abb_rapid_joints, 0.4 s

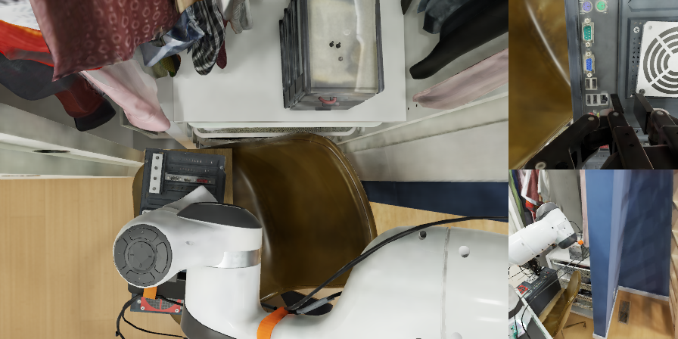R joints -22 66 63 -135 -92 122 94, 263 349 -42, 1 -6 -100, -26 96 -6, 20. Camera 372 317 731, 5 -7 -100, 37 -93 8
MoveAbsJ [-21.5,66.2,63.2,-135.2,-91.7,121.6,93.8], vmax, fine, tool0;
g_MoveTo 20.5;

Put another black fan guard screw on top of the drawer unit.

MoveAbsJ [-18.5,70.6,60.5,-131.4,-95.3,124.4,93.8], vmax, fine, tool0;
g_MoveTo 20.3;
